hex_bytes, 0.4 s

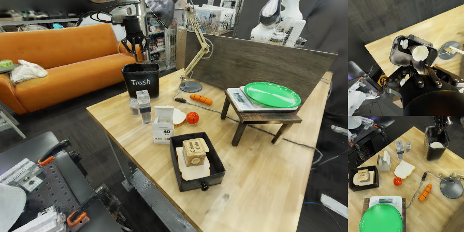R -171 228 733, 8 99 -8, 90 -3 44, 30. Camera 445, 0 63 77, 100 -1 0

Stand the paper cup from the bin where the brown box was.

8037FC8018048077FFA7E
